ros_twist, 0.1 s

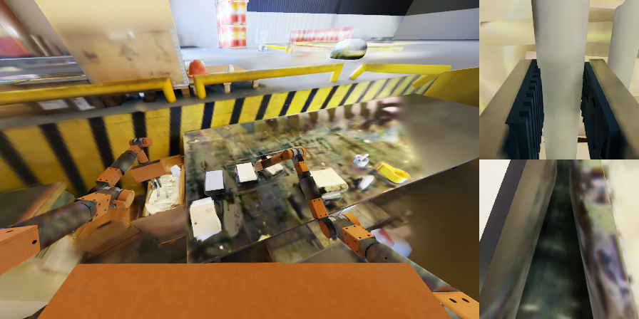R 670 -130 93, 55 27 -79, 43 -90 0, 88. L 572 519 29, -21 -11 -97, 40 -92 2, 15. Base. Camera 59 -1 703, 74 1 -67, 0 -100 -2

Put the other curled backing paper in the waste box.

right_twist: {linear: {x: 0.000, y: 0.000, z: 0.000}, angular: {x: 0.00, y: 0.00, z: 0.00}}
right_gripper: {position: 0.088}
left_twist: {linear: {x: -0.001, y: -0.001, z: -0.025}, angular: {x: 0.00, y: 0.00, z: 0.00}}
left_gripper: {position: 0.011}
cmd_vel: {linear: {x: 0.000, y: 0.000}, angular: {z: 0.00}}
